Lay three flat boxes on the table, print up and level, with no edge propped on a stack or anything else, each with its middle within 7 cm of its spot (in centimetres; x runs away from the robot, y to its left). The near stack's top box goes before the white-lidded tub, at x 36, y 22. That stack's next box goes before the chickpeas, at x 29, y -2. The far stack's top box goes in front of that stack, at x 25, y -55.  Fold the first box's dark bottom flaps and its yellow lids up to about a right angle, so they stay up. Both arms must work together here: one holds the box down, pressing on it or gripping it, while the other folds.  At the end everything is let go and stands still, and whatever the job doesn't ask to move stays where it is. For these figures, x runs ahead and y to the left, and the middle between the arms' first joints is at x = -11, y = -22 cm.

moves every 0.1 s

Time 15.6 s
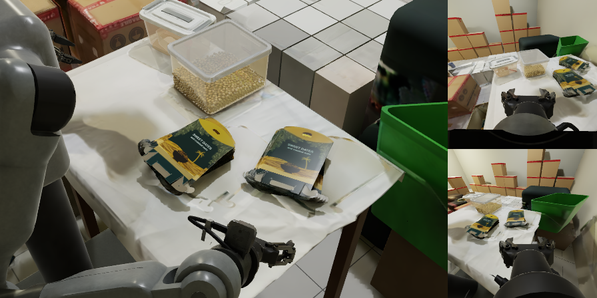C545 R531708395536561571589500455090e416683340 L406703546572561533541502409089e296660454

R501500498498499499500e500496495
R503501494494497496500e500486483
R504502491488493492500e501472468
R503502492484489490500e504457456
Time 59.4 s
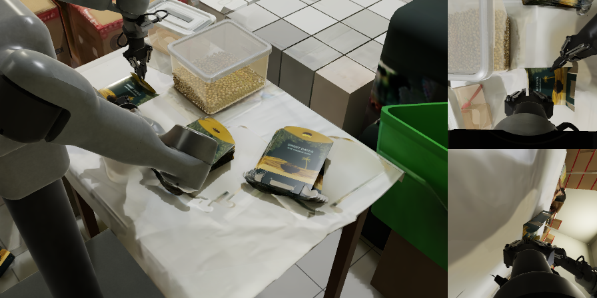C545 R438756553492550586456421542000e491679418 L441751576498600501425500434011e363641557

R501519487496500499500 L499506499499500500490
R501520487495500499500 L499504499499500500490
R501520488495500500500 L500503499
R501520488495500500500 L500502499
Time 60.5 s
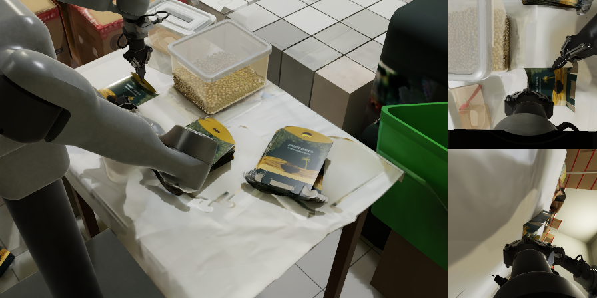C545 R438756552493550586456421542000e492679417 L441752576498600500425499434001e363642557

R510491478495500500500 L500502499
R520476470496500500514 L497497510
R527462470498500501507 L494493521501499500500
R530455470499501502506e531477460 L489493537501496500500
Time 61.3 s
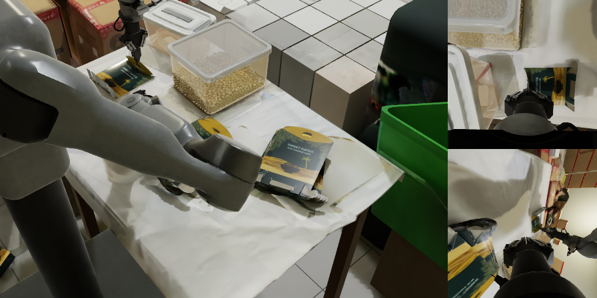C545 R456733526490559580460424551007e511661391 L434751599498600501428499430001e367641557

R540485455492499503506 L491501531500497500500e508507498
R543491453490499504506 L495503519e507508498
R544493453490500503500 L496506512
R544493454491500503500 L497504506500499500516
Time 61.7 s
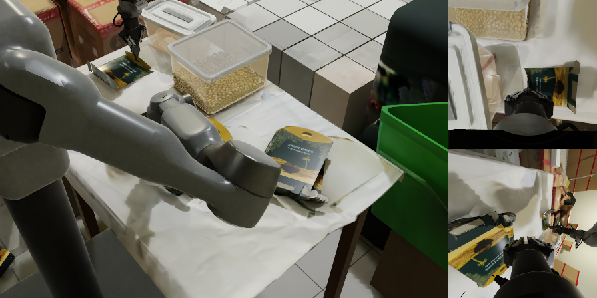C545 R468731509485568572463429559012e516649375 L433752606498600500429499429002e370643557

R542494453491500503500 L498501503500499500516
R545494454491500503500 L498498501500500500528
R543494454491500503500 L500496500500500500519
R545495454491500502506 L500483500500500500519
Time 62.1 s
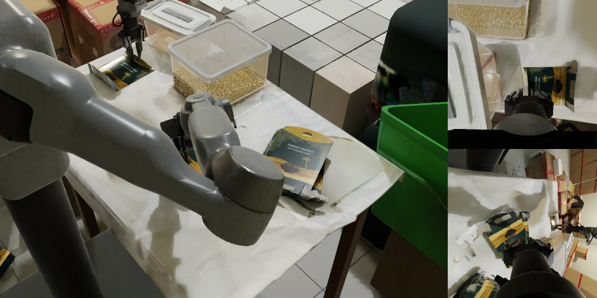C545 R483730487477577560466436569013e514636357 L432751606498600500430499429031e369643557

R544496453490500503506e493472471 L501469500500500500510
R542502454494501501505e490476472 L499455500501500499517
R540508456497502500500 L497449497501500499513
R529513459 L487453490506501494512
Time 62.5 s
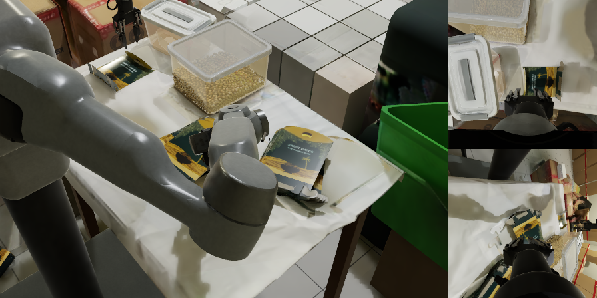C545 R496731471474580554467440573018e511628347 L430737606497600501431499428048e362636559

R525512466 L480460484511501489506
R516510475 L471466475512502488506
R511509481 L472468471511503488500
R505504490 L475473473509503490505
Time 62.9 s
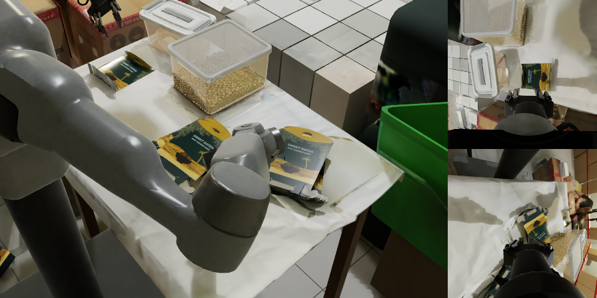C545 R504734461475581554468441574018e507626342 L417721600516597520433525430056e329626551

R501502495 L479477477508502492500
L485484482506501494500
L489488486504501496500
L495494491
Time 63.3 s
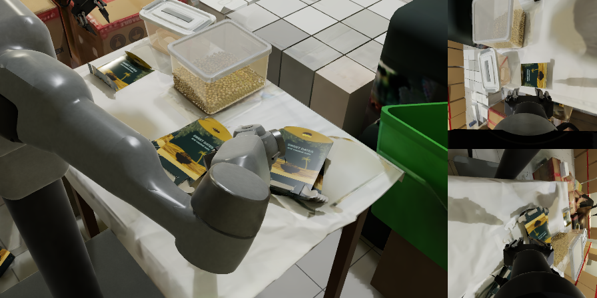C545 R504734460475581553468441574018e507626341 L411715595523593528435536433059e316619544

L498499495
L500500498
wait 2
R499504503508500500500
R498508505515501501500
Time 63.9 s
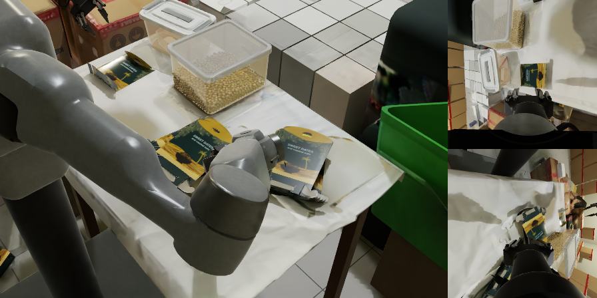C545 R504734463475575561468434568018e507626341 L411715594524593528435537434059e315619543

R498515499516502503500
R498516498516502503500
R498516499516502503500
R496516500516501503500
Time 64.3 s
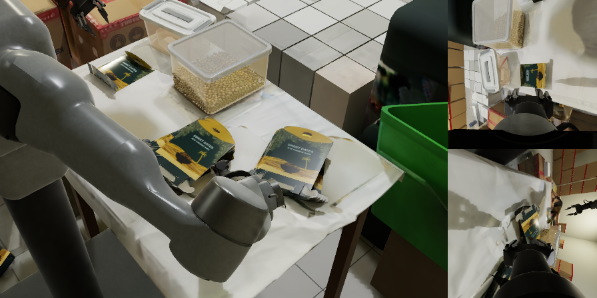C545 R503738464474556579472417549018e506630341 L411715594524593528435537434059e315619543

R496516501516501502500
R496517502516501502500
R494517502516501503500
R494517503516501503500
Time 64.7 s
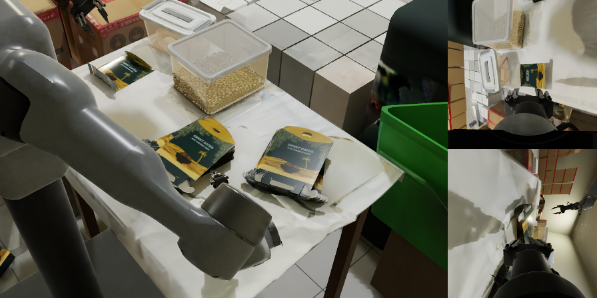C545 R503741466475532591475407526018e508640347 L411715594524593528435536434059e315619543

R493517505514501502500
R493516507513501502500
R491512512507500502500
R490511516
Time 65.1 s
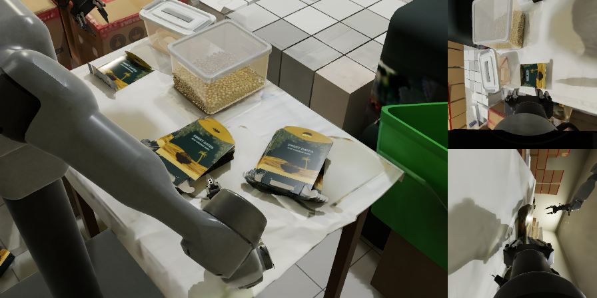C545 R500746468475519595478403513018e507651354 L411715594524593528435537434059e315619543

R493502517
R494500514
R494499513
R494498513
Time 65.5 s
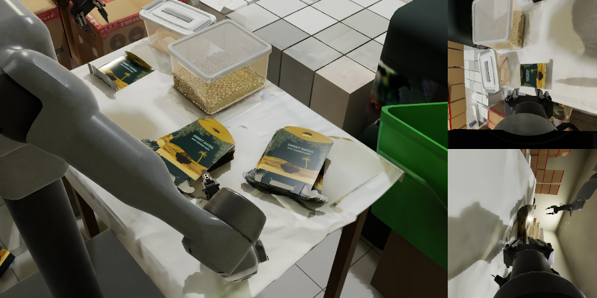C545 R497747473475519595478403513018e507653356 L411715594524593528435537434059e315619543

R497498509501500500489
R500497505501500500489
R501496503501501499484
R502495502500501499491
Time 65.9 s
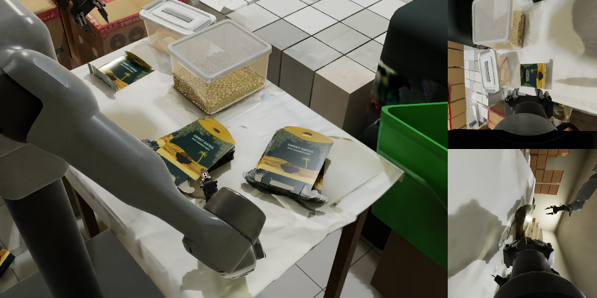C545 R496746475475518595477403512006e508653357 L411715594524593528435537434059e315619543

R502492501500500500494
R502489501500500500494
R503478502500500499495
R502467502
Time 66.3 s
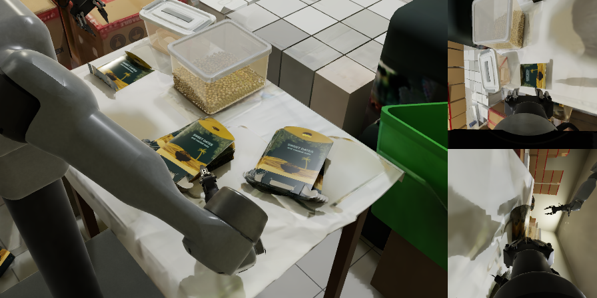C545 R495740475474519595478403513004e508649354 L411715594524593528435537434059e315619543

R504460502
R504460501
R504475501
R503489501
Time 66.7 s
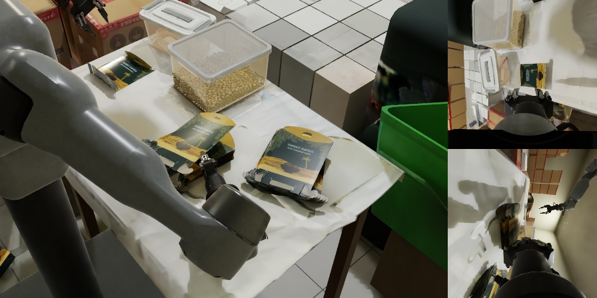C545 R496729475475519595477403513003e508641348 L411715594524593528435537434059e315619543

R502498501
R501498501
R501498502
R501498502
R501498501
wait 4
R490494510
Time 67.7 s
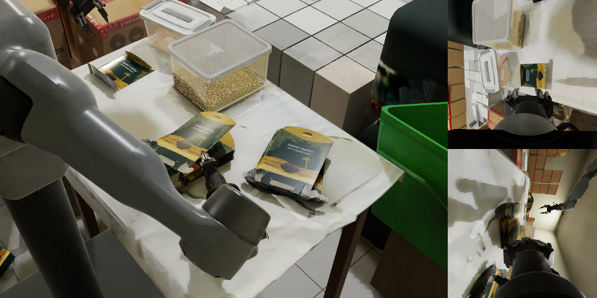C545 R496729475475519595477404513003e508641348 L411715594524593528435537434059e315619543

R479488520
R466485531500503501498
R459487537499506501498
R452492538498508502498
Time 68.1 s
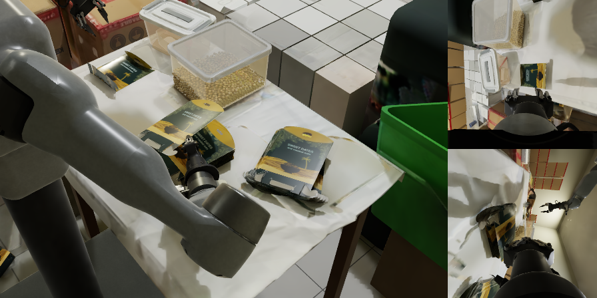C545 R485725487483522596476404517003e508644350 L411715594524593528435537434059e315619543

R451496537498510502498
R449498537497510502498
R447499537497510502498
R448497539498510502498
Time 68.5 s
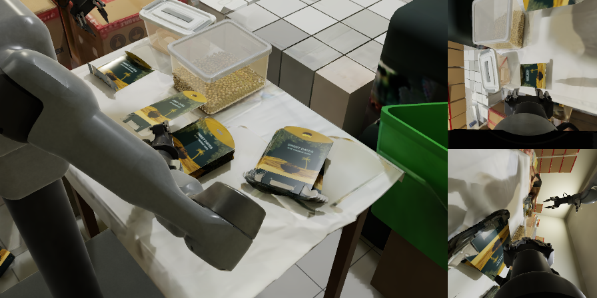C545 R472725500499526596479406526003e508654359 L411715594524593528435537434059e315619543

R447498539498509502498
R449503540497507502498
R452508541496506501498e452565524
R464516539495504500498e455554525
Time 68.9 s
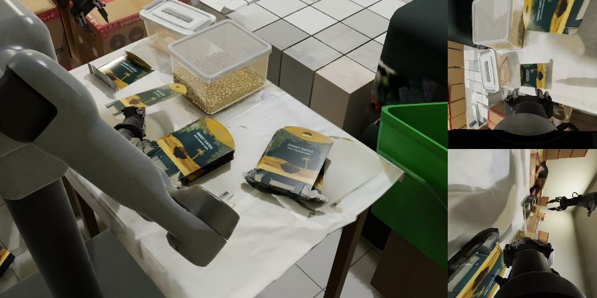C545 R454728517511533594481408534003e497676375 L411715594524593528435537434059e315619543

R471525536493502500498
R477528536493500497498
R478525537493499496498e474524539
R486527521489499494514e478518527
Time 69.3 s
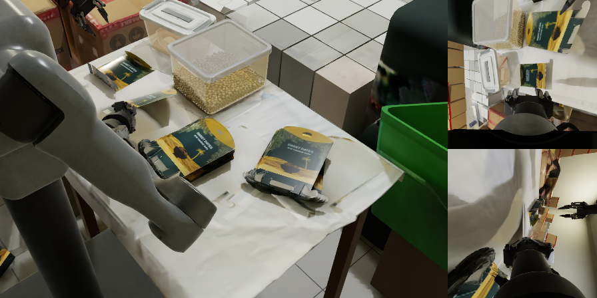C545 R446739529514544589476414546004e488686389 L411715594524593528435537434059e315619543

R494527506487501494507
R496527499484500492515
R496522501482499490510
R495511506485499492515e485507526
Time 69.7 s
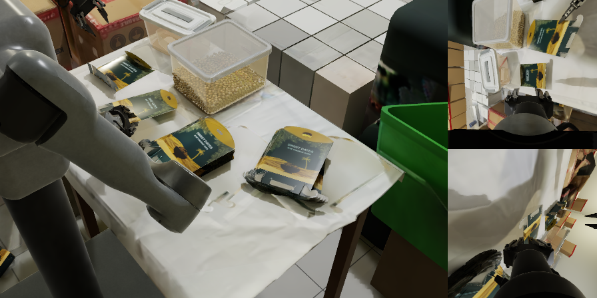C545 R446750529521562576467432565019e485688400 L411715594524593528435537434059e315619543

R494505509488499493510e478511519
R495506505491501497509
R494504504494500498505
R497502503497500498500e489506503
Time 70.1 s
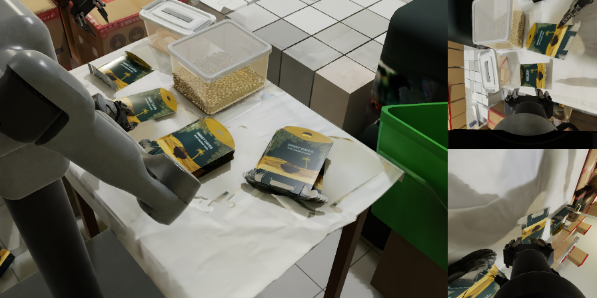C545 R445752530525569568463442573029e480690406 L411715594524593528435537434059e315619543

R498500503e490506497
R497503499
R498502498
R499502499
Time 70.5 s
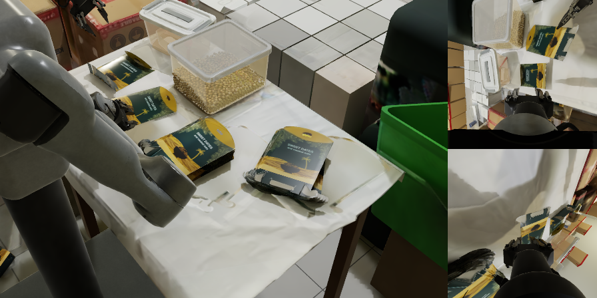C545 R444752531525569568462443573029e478692406 L411715594524593528435537434059e315619543

R499502499
hold
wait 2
R502498496
R504497491
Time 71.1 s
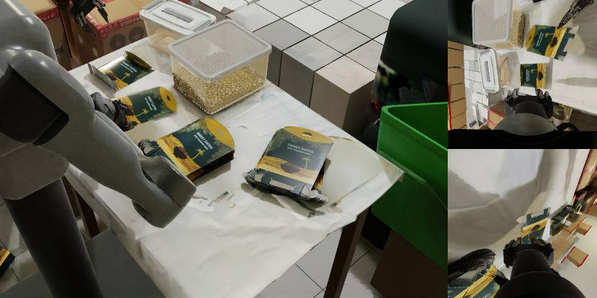C545 R444752530525569568463443573029e478692405 L411715594524593528435537434059e315619543

R509487486e502502479
R512478484e503501476
R515460484501501501496
R517447485
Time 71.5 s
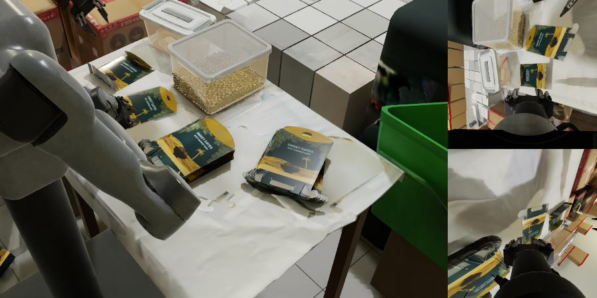C545 R448744524525570567463443573029e480692398 L411715594524593528435537434059e315619543

R532448487503502503492
R545458486504504505494
R561478483504507506492
R565491483505508508495
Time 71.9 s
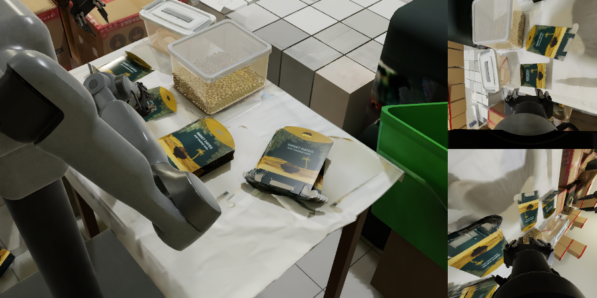C545 R465727518522568570473436572020e491684386 L411715594524593528435537434059e315619543

R570499480504508508493
R569500479503508508495
R570500479504509508493
R570500480504509508495
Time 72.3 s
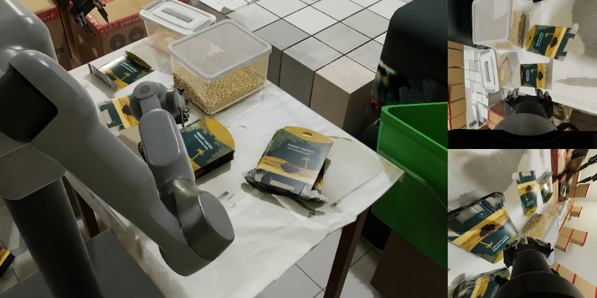C545 R490727512519566572490428569012e496676369 L411715594524593528435537434059e315619543

R570503478503509508494
R570501479503509508500
R569501479503509508500e509475476
R569500480504509508500e510476481
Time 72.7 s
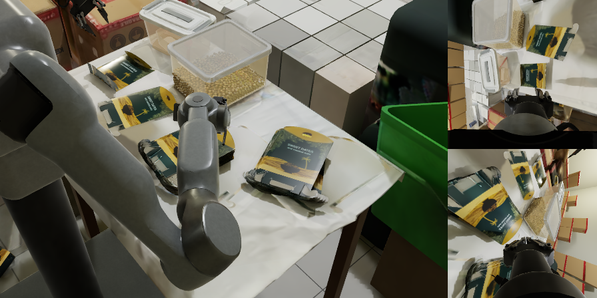C545 R514728505518565574508424565006e498668358 L411715594524593528435537434059e315619543

R570504484503509505494
R570507487502510503494
R563513494501509501500
R560517498500509499500
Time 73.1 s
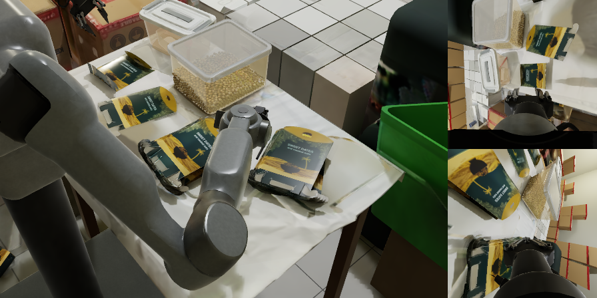C545 R540732501524564573519423561000e500665357 L411715594524593528435537434059e315619543

R557519502499509499500
R556519504500509499500e508504524
R548515505500508498500e508503522
R540514503499506498500
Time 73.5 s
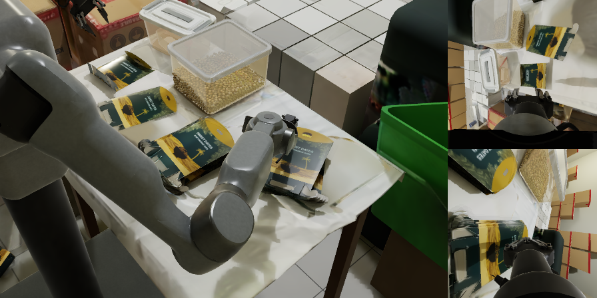C545 R561740501534564569525423559000e502667365 L411715594524593528435537434059e315619543

R527509504500504499500
R520507503500503499500
R510503503
R503500502
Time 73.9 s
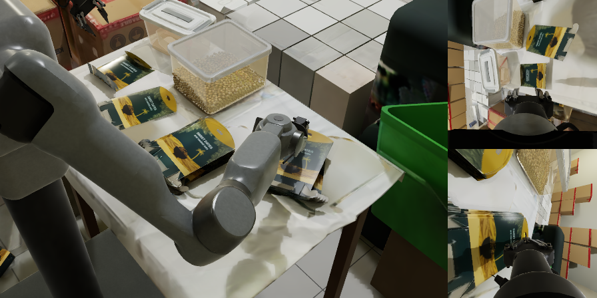C545 R568742501537564567526423558000e502669369 L411715594524593528435537434059e315619543

R500498502
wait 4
R500501502
R501503503
R502504504
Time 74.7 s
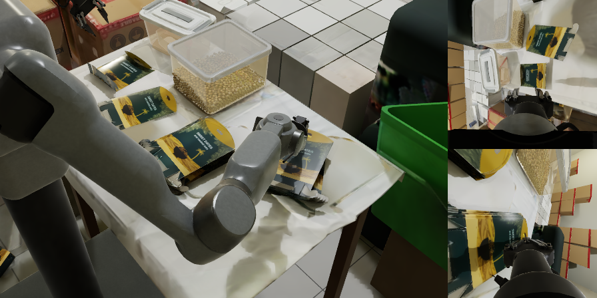C545 R568742502537564568526423558000e502669370 L411715594524593528435537434059e315619543

R502503503
R501502503
R502503503
R502504504
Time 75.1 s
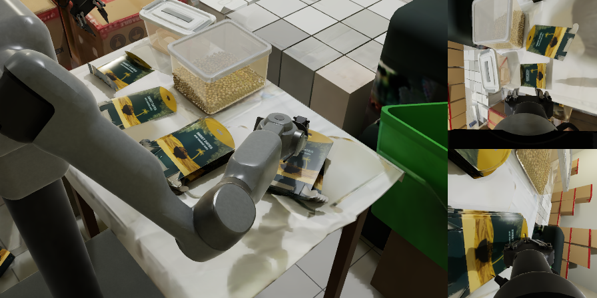C545 R569744504537564568526423558000e502670372 L411715594524593528435537434059e315619543

R502503503
R501503503
R502503503
R501503503
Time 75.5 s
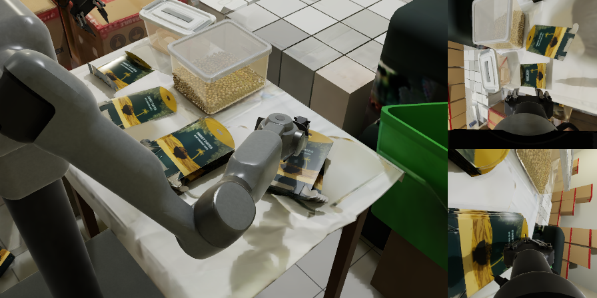C545 R569745505537564568526423558000e502670373 L411715594524593528435537434059e315619543

R501503501
R500503500
R501503499
R500504500
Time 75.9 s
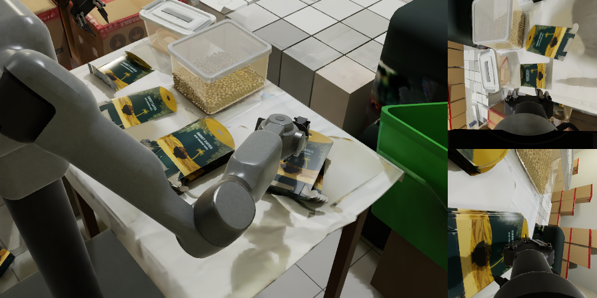C545 R569746505537564568526423558000e502671374 L411715594524593528435537434059e315619543

R500505500
R499505500
R499505499
R499505499
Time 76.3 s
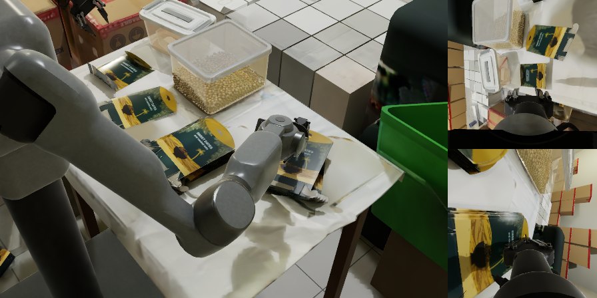C545 R569746506537563568526423558000e502671375 L411715594524593528435537434059e315619543

R499506498
R499507498
R499507498
R500500500
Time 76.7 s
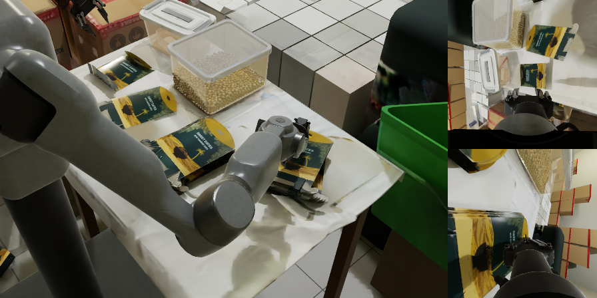C545 R570747506537563568526422558000e502671375 L411715594524593528435537434059e315619543

R500500500500500500500
hold
R499502499
R499503498
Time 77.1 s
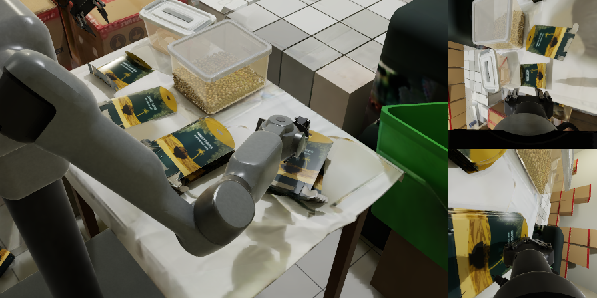C545 R570746506537563568525422557000e502671375 L411715594524593528435537434059e315619543

R501501500499500501500
R503499502498501501500
R506499508
R508499514
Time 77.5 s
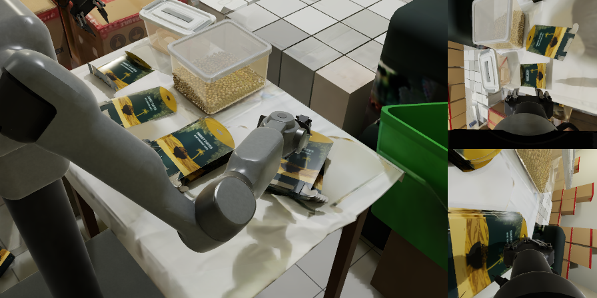C545 R571746507537564567527423558000e503671377 L411715594524593528435537434059e315619543

R506502513
R504503510
R502504504
R500504501
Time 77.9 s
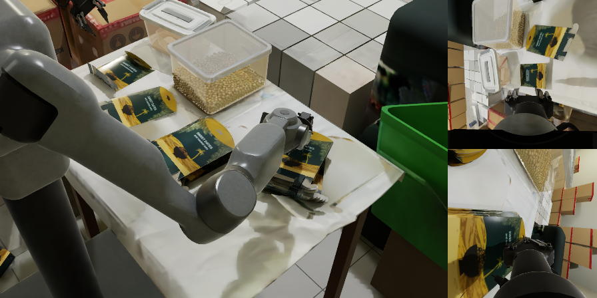C545 R573747511537564567527423558000e503672382 L411715594524593528435537434059e315619543

R499502497
R498502495
R496502492
R496502490
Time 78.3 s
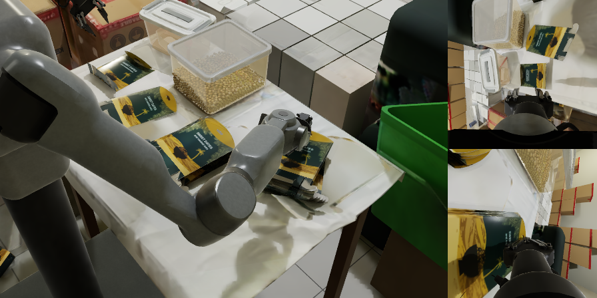C545 R572747511537564567526423558000e503672381 L411715594524593528435537434059e315619543

R496502489
R496501488
R496501487
R495502487
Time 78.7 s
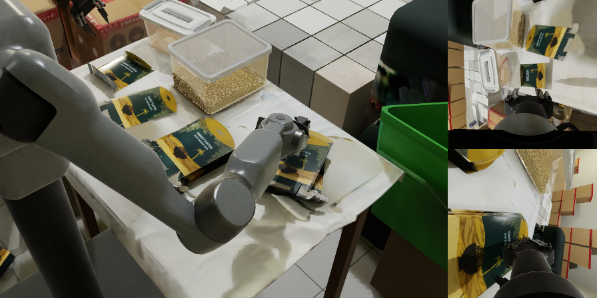C545 R570747507537564568526423558000e502671376 L411715594524593528435537434059e315619543

R496502487
R495501487
R497496489
R498491491
